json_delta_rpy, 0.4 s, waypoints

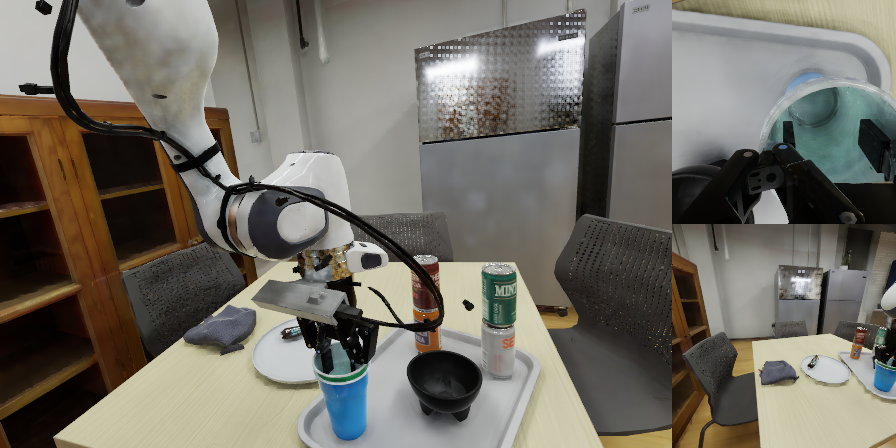R 416 -179 111, -3 -1 -100, 27 96 -2, 51. Camera -18 -347 464, 92 31 -23, 29 -95 -12

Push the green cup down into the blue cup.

{"arm": {"position": {"x": 4.8, "y": -1.5, "z": -2.5}, "rotation": {"roll": 0.4, "pitch": -0.8, "yaw": 0.0}}}
